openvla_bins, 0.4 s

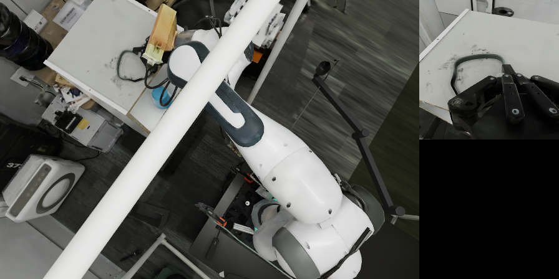R -206 -254 767, -85 -14 51, 25 -96 16, 3. Camera 1224, 0 -17 -99

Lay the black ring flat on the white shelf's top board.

128 128 128 128 128 128 0
